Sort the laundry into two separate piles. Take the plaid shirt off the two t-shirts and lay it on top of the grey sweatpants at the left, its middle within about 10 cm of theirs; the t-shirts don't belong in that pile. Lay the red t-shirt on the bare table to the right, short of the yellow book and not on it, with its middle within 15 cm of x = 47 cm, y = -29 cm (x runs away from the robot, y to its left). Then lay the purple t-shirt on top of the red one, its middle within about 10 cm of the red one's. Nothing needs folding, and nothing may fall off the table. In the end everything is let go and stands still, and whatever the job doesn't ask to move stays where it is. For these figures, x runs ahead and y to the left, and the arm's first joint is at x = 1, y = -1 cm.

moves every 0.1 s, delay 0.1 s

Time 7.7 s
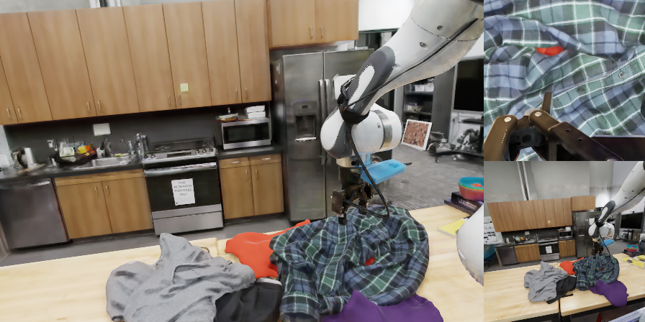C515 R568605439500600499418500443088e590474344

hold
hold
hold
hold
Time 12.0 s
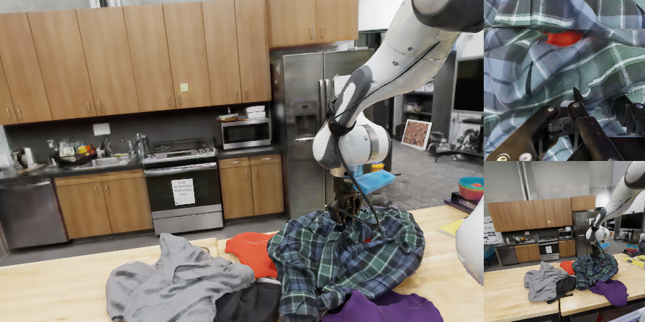C515 R565611446499600497419497441035e587477355

R488417490503502498490
R486418490503501498490
R485418491503501498490
R483419491504501498490
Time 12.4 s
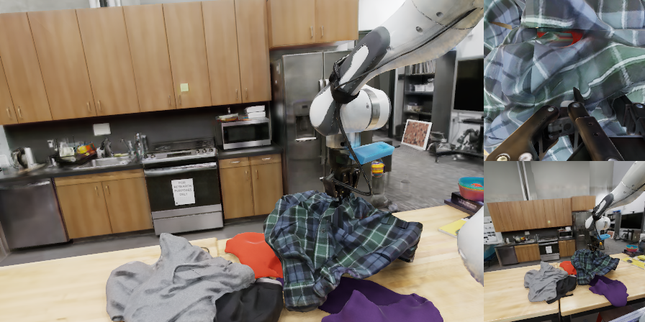C515 R561590442498600496419496441035e591473340

R482419491504502498490
R481420491504502498490
R481420491504502498490
R480420491503502498490
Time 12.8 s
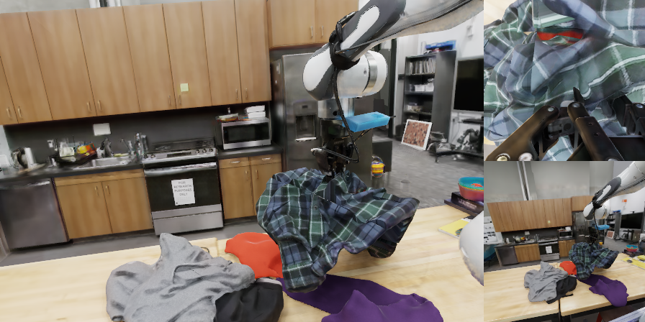C515 R555570437498600497420497441035e594472329

R480420492503502498490
R479421492503503498490
R479421493503503499490
R485441497503503499490
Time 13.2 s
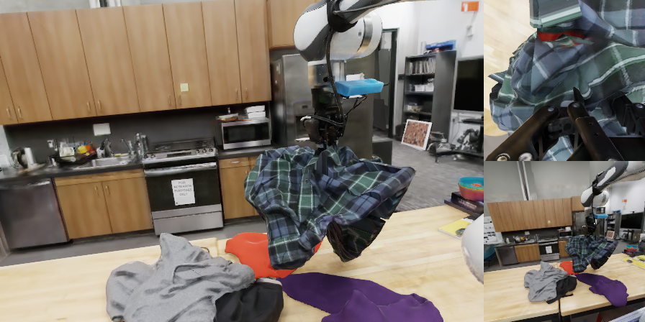C515 R549549432499600497420498440035e595473323

R491461502503503499490
R497479506503503500490
R499489507502503500490
R500491508502503500490
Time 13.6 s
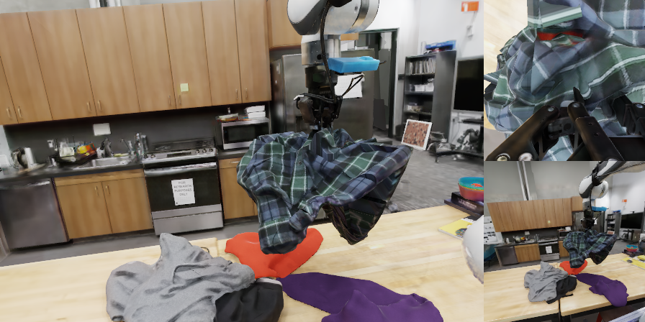C515 R546539430500600498420498440035e595473322

R500491508502503500490
R500491508502503500490
R500493507
R500496505
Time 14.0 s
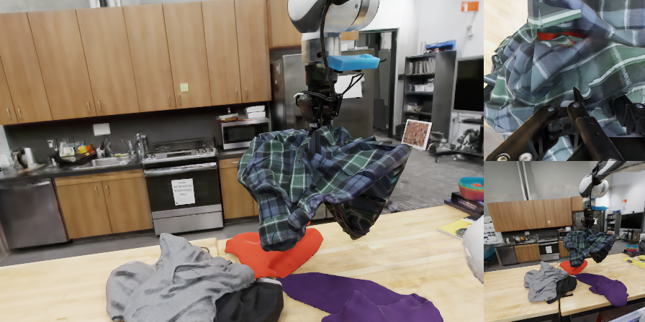C515 R546538431499600499419499442035e595473322

R500498503
R501500501
hold
hold
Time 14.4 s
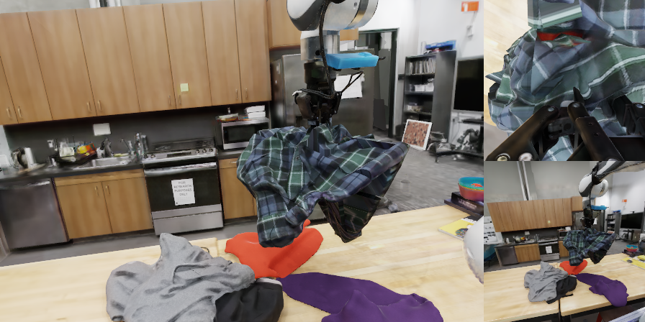C515 R545537432499600500418499443035e596473323

hold
hold
hold
hold
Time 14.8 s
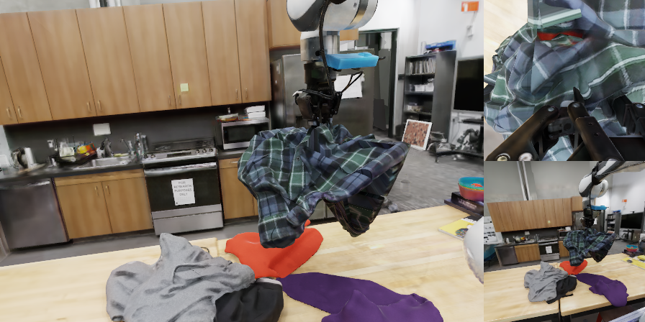C515 R546537432500600499418500443035e595473323

hold
hold
hold
hold
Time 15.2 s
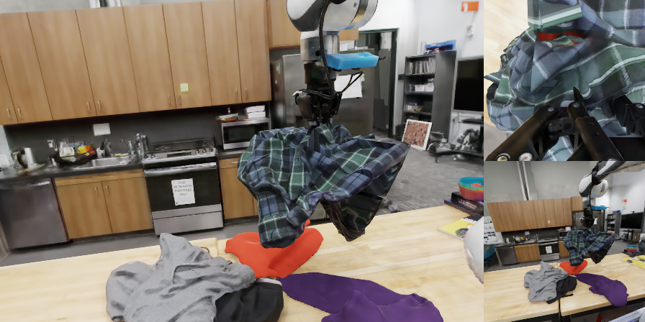C515 R546537432500600499418499443035e595473323

hold
hold
hold
hold
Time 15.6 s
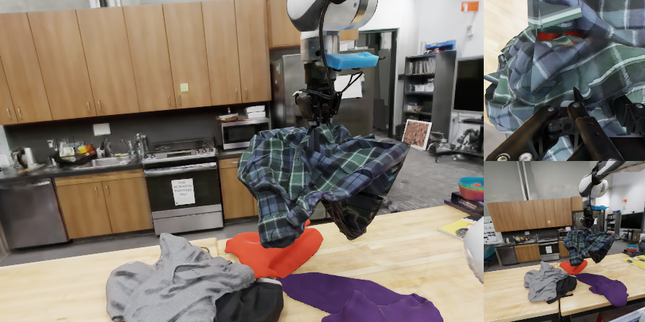C515 R546537432500600499418499443035e595473323

hold
R486500504
R472500510
R470500511
R461501516
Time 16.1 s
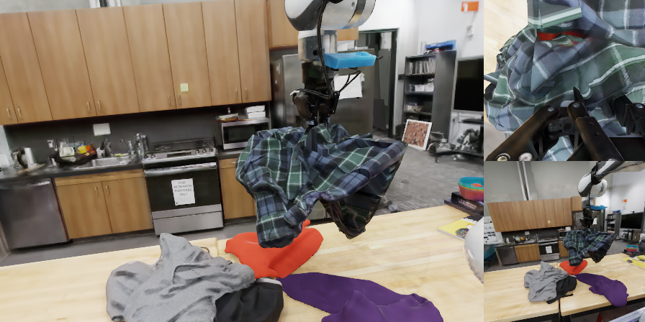C515 R543536432500600500418500442035e595473324

R456503520
R451503524
R461503521
R459503522
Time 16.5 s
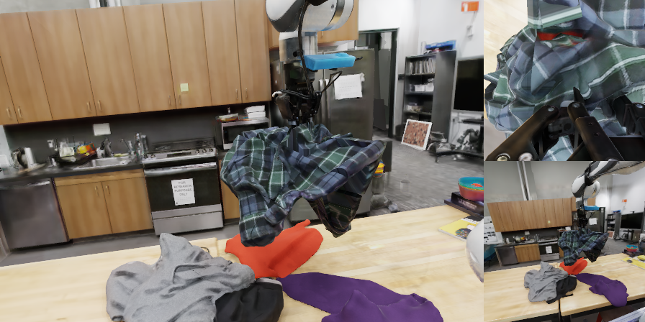C515 R532536435500600500419500442035e591472330

R458503523
R452502524
R461502520
R459504520
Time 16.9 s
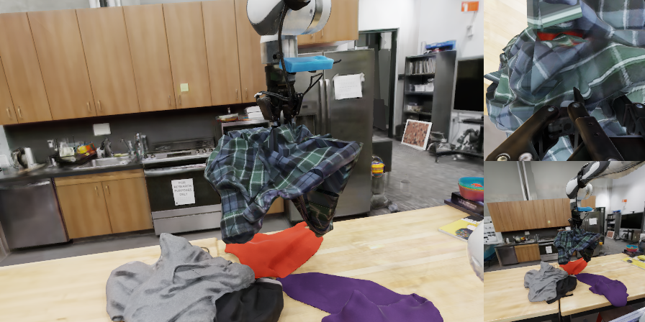C515 R521536439500600500419500442035e587473338

R458505520
R454506520
R463506516
R461509515
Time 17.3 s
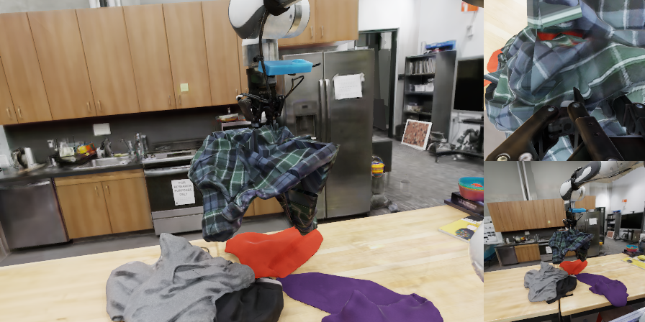C515 R510536443499600501419500442035e582474345

R459510515
R454512514
R463510512
R462514510
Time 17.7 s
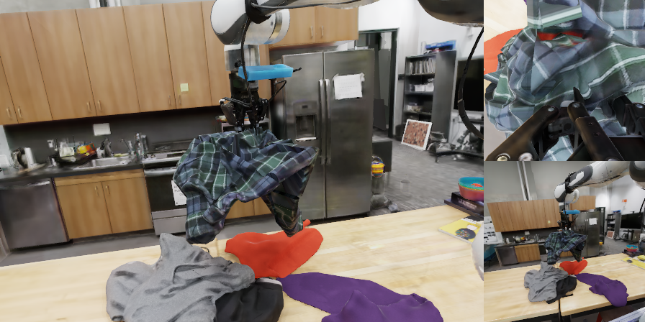C515 R498538445499600501419500442035e576477352

R461516509
R456518508
R464516507
R463519505500502500490
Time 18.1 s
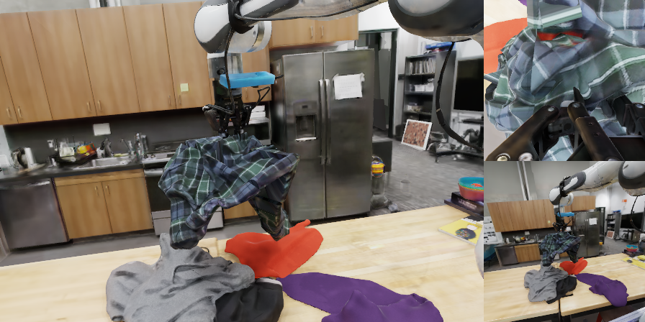C515 R487542446500600500419500442035e571480358

R462521504500502501490
R458524502501501502490
R465520503
R464523502501501503490
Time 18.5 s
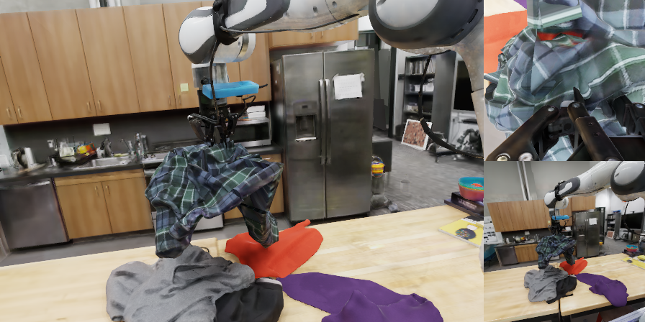C515 R477547444500600500418500442035e566483362

R463526500501501503490
R460529498502501503490
R468525500502501502490
R467527498501501502490
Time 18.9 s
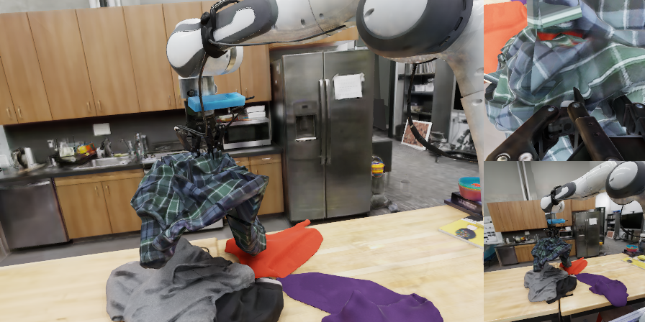C515 R468553442498600501418499442035e562486364

R466530497501501503490
R462534496501501503490
R470529498501501503490
R468530496
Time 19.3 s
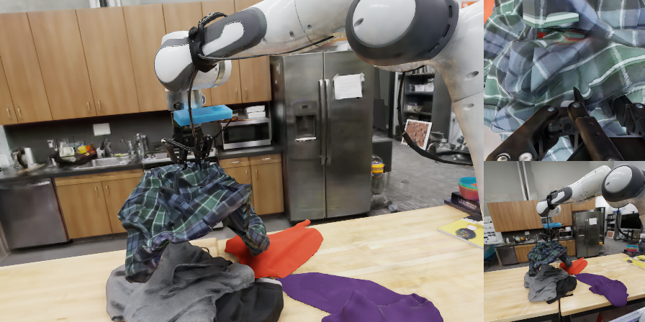C515 R459559439497600502418499442035e558488365

R467530496501501503490
R462532494501501503490
R469528497
R467530496
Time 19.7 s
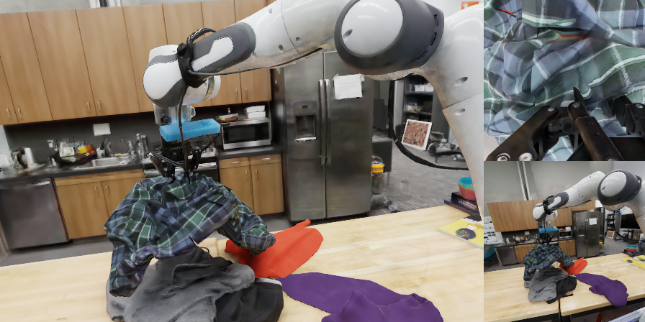C515 R451566435496600503418498443035e553491366

R466531496501501503490
R462534495502501503490
R469528497501501503490
R469532497501501503490
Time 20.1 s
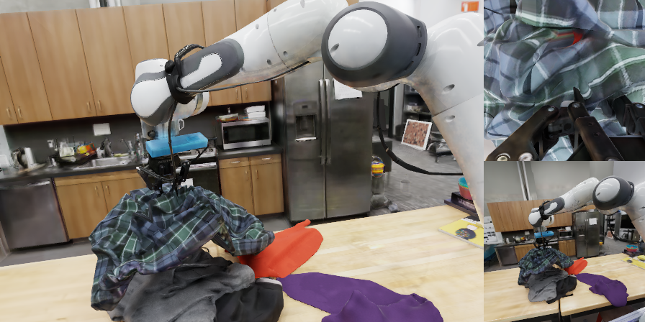C515 R442573432495600504418498443035e549495367

R469534497501501504490
R466538497501501504490
R473532498501501503490
R474536498
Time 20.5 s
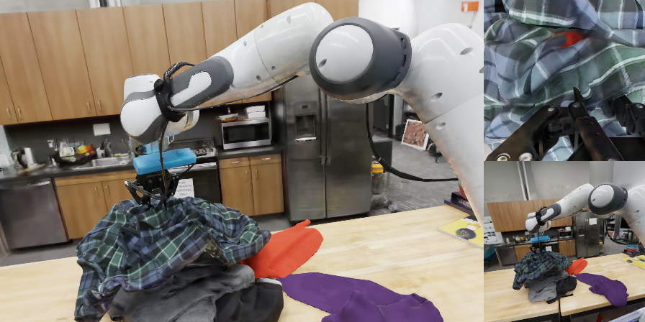C515 R434581429493600505418497443035e544500368

R475540499
R473545499501501503490
R478538501
R481541502
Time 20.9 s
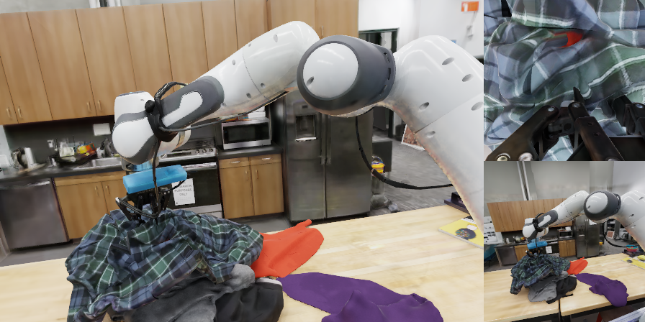C515 R427590426492599505418496442035e539505369

R483544503
R484546503
R486541503
R488539503501501502490
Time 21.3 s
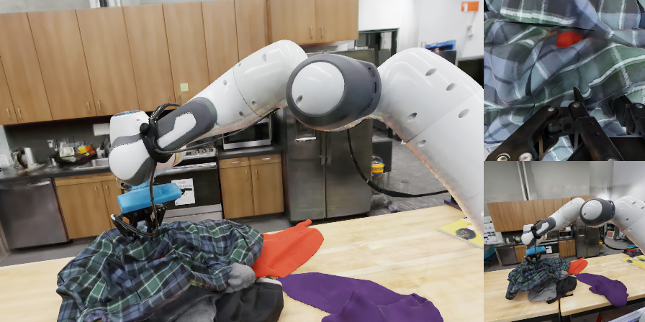C515 R423600424491599506418496442035e536510370

R490535504
R491533504
R493530504
R493527505
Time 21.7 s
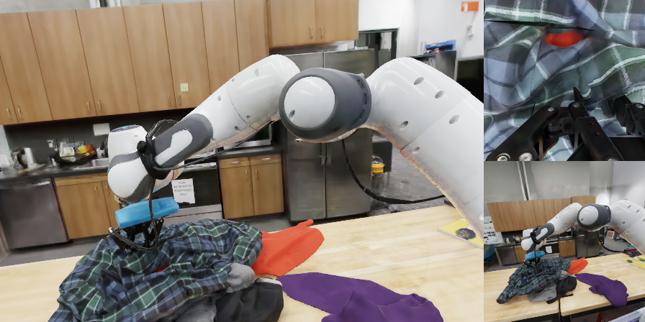C515 R420608423490599506418495442035e533514370

R494523505
R495521505
R495520505501501502490
R495520505
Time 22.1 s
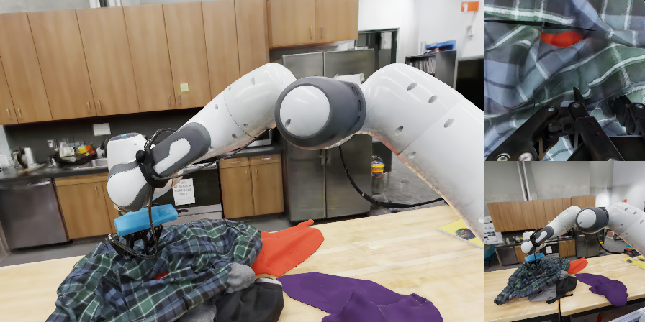C515 R419612423490599506418495443035e532517371

R496520505
R497518505
R497515505500500502531
R498512505500500502531
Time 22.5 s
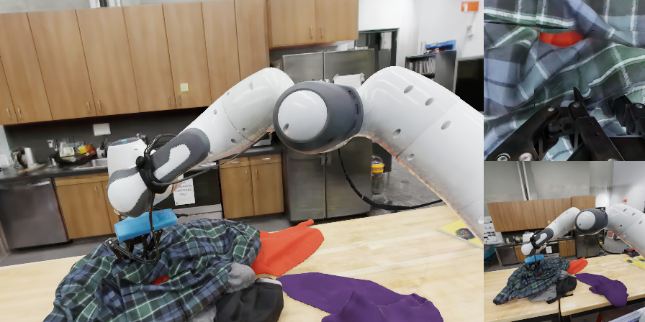C515 R418615423489599506418495443035e531518371

R498511504500500502531
R500511504500500501524
R501513503500500501514
R502512503500500500505
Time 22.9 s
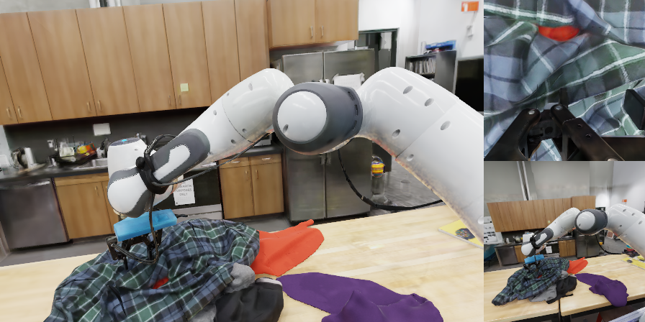C515 R418615424488599507418494443063e531518371

R502510502
R502506501
hold
hold
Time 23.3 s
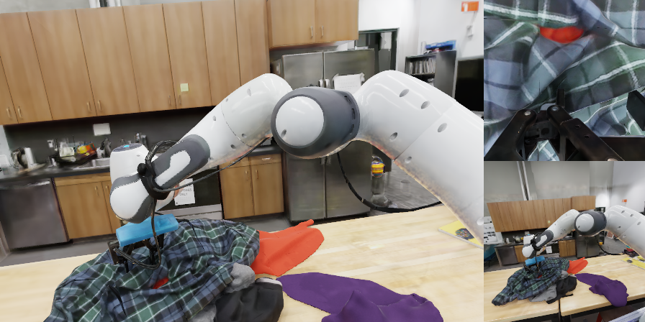C515 R418618424488599507418494443066e530520371

R500497500
R501497500
R501497500
R501498499
R501498499
R501498499
R501498499
R501498499
R501499499
R502500499
R502500499
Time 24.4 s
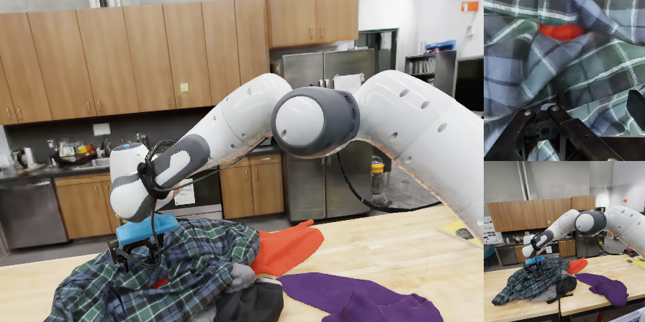C515 R418617425488599507418494443066e530519371

R502500498
R502500498
R502500499
R502500498
R502500498
R504483500499501500500
R507466502500502500500
R511445504
R516430505499503501500
R527427509499504501500
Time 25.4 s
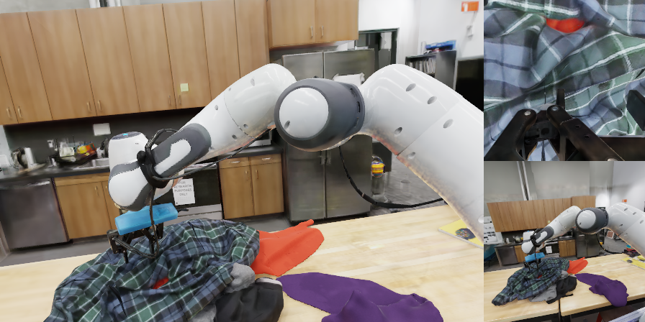C515 R419608426488599508418495443066e532515371

R536431512498504502500
R544451515498504501513
R547470516497504501513
R547484515497504500511
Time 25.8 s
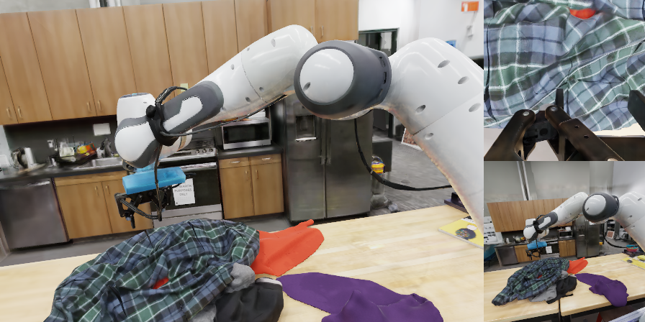C515 R427587432488599510416495447072e540504369

R535495509497502501500
R533501509497504500500
R533505510497506500500
R536507514497508500500
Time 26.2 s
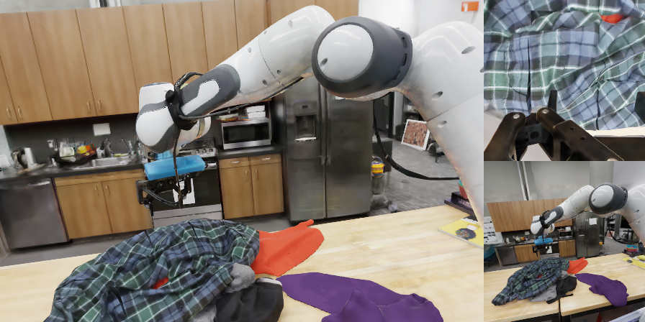C515 R440585437490599508414495450079e547498369

R529506513498508501500
R530507515498507501500
R531507516498507502500
R534509519499506502500
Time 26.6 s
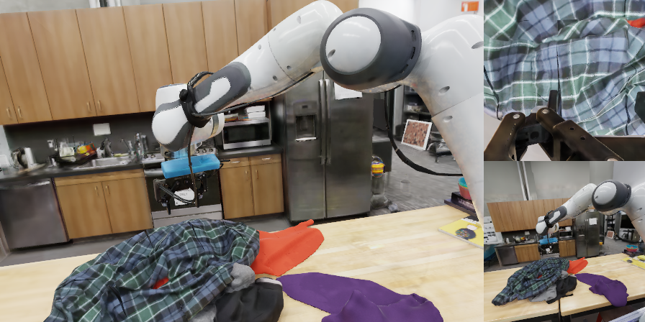C515 R449586441493600507411497455079e551496370

R527507516499505503500
R528507517499504503500
R530507517499505503500
R533508520500505503500
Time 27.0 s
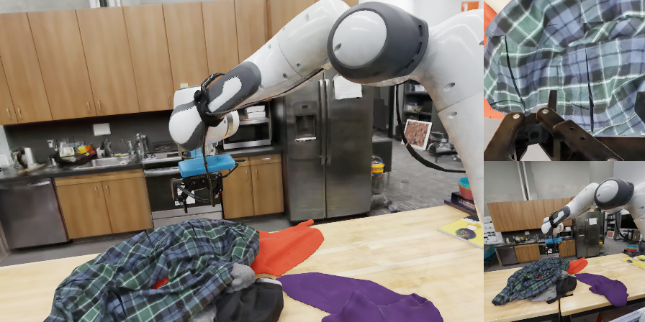C515 R461589447495600505408497460079e555493370

R526506517500504503500
R527506517500504503500
R528507518500504502500
R532508520500505502500
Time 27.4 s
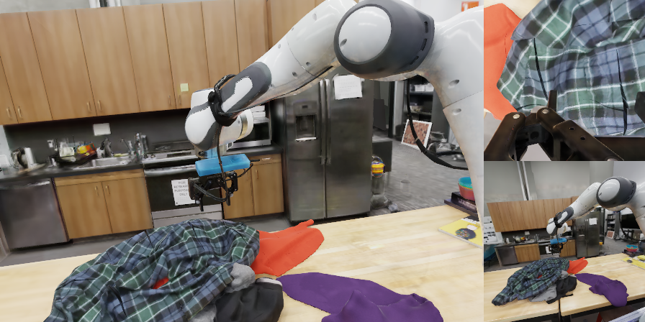C515 R472592453496600504407498464079e559492371

R525506517500504503500
R526507518500504503500
R527507520500504503500
R531508522500505503500
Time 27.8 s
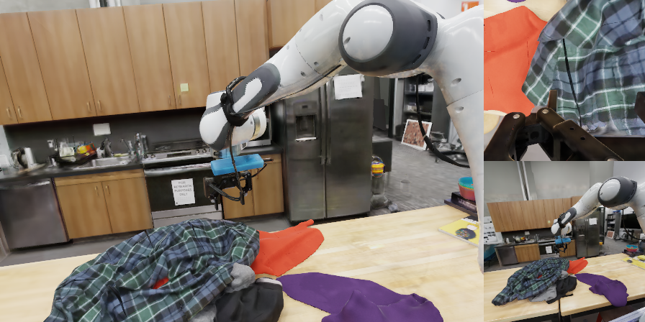C515 R482594458498600503405499468079e562491372

R524506519500504503500
R526506520500504503500
R527507520500504503500
R530508522501504502500
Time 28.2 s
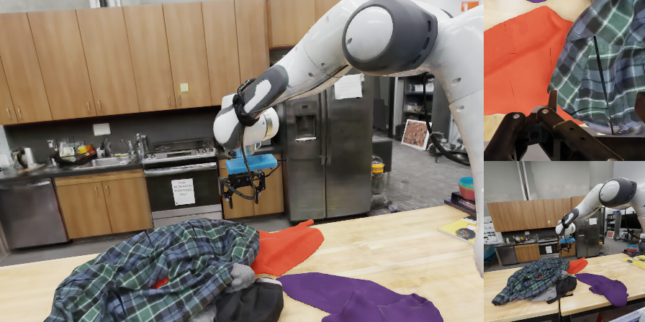C515 R493597463498600502404499472079e564491373

R523506519501504502500
R525506520501504503500
R526507522501504503500
R530508524501505503500
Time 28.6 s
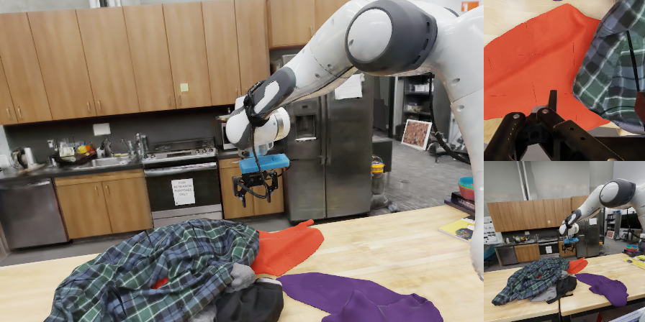C515 R503599468500600501403500476079e567491375

R524507521501504502500
R524508522501504502500
R525509524500504502500
R527511525500504502500
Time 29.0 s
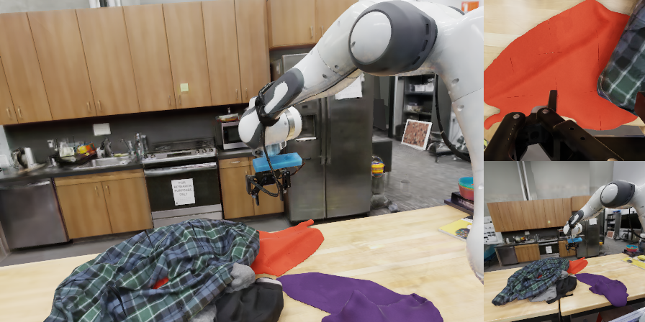C515 R514601473501600501402501481079e569491376

R522511523500504502500
R519512523500503502500
R514511521500503502500
R510510521501502503500
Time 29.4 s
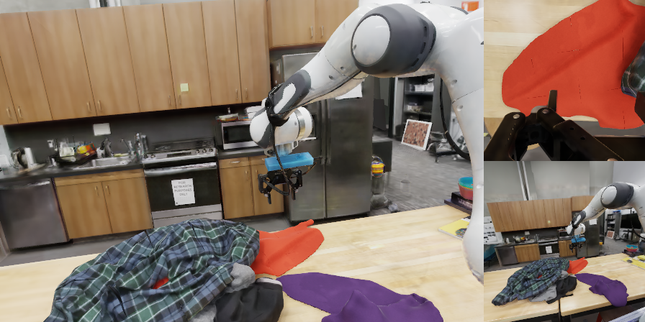C515 R524603478502600499401502484079e571491378

R507508520501502503500
R504507520501502503500
R502507520501502502500
R500506520502502502500
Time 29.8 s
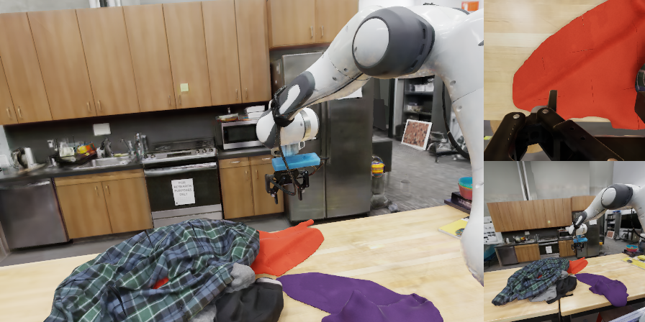C515 R529604480502600498401502486079e573492379

R499506519502501502500
R499506519
R499506519501501502500
R498506519501501503500
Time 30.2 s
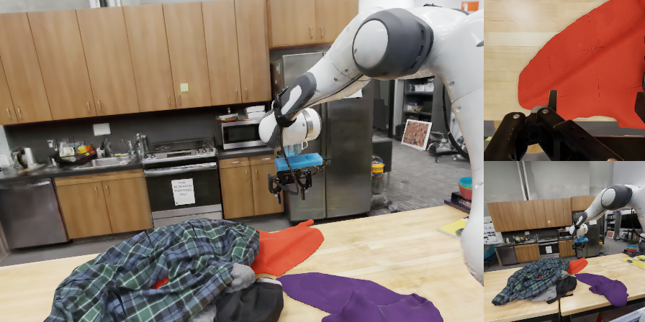C515 R532605481502600498401502487079e573492380

R495505518501501503500
R493505516
R492504515
R491504514
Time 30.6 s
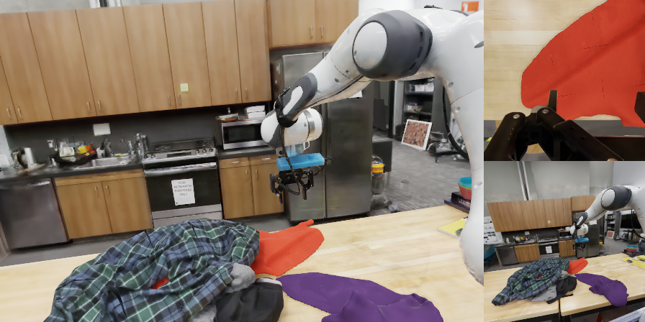C515 R533605482502600498401502488079e573493380

R491504514
R492504512
R495504509
R497502506
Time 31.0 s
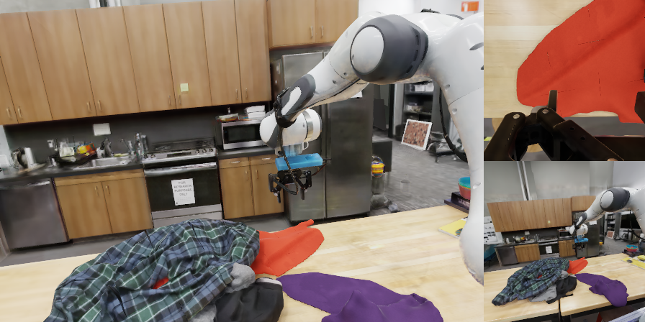C515 R531606484500600499401500488079e573494382

R499501503
hold
R500498499
R500498498
